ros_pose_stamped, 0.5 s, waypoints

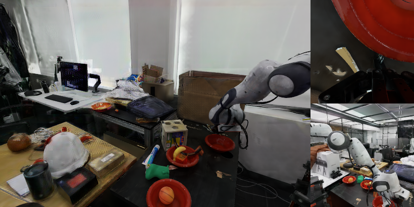R 660 -362 19, 23 -21 -95, 65 76 0, 3. Camera 244 584 604, 71 -61 -35, -65 -76 1
pose: {position: {x: 0.6603, y: -0.3615, z: 0.0191}, orientation: {x: 0.344, y: 0.926, z: -0.057, w: 0.147}}
gripper: {position: 0.0033}

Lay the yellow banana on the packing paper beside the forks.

pose: {position: {x: 0.6584, y: -0.3603, z: 0.0225}, orientation: {x: 0.344, y: 0.926, z: -0.055, w: 0.144}}
gripper: {position: 0.0185}
